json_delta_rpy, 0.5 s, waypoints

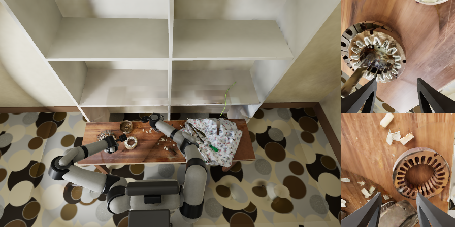R 519 5 74, -1 1 -100, 98 -18 -1, 43. L 378 321 104, 31 23 -92, -82 -43 -38, 49. Camera -121 -45 1342, 51 -3 -86, -4 -100 1

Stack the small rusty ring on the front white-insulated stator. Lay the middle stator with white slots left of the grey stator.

{"right": {"position": {"x": 1.2, "y": -1.0, "z": -59.9}, "rotation": {"roll": 0.0, "pitch": -0.1, "yaw": 0.4}}, "left": {"position": {"x": 17.6, "y": 17.1, "z": -65.0}, "rotation": {"roll": -0.4, "pitch": 0.0, "yaw": 0.5}, "grip": 0.56}}
